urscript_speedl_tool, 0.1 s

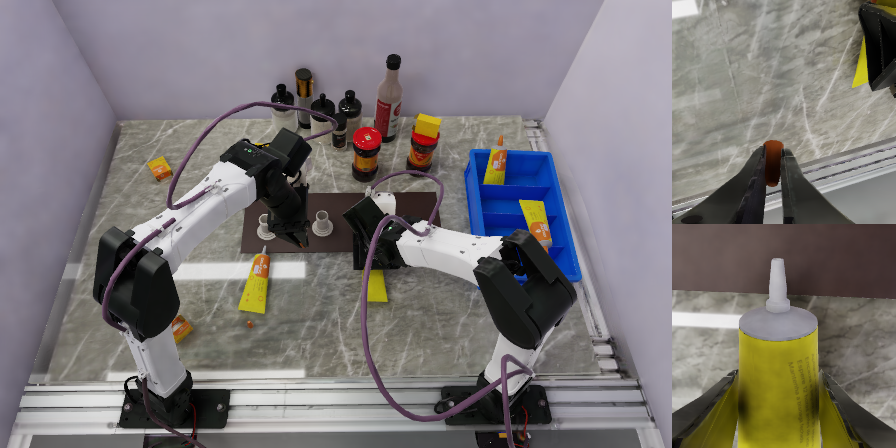R 79 920 482, -5 86 51, 100 4 4, 41. L -66 801 466, 29 95 14, 96 -28 -6, 11. Camera 957, 0 85 53, 100 0 0

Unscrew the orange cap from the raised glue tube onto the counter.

speedl(in_tool([-0.008, 0.006, 0.001, -0.04, -0.03, -0.02]), a=5) # right
rq_move(255) # right
speedl(in_tool([0.000, 0.000, 0.000, 0.00, 0.00, 0.00]), a=5) # left
rq_move(255) # left
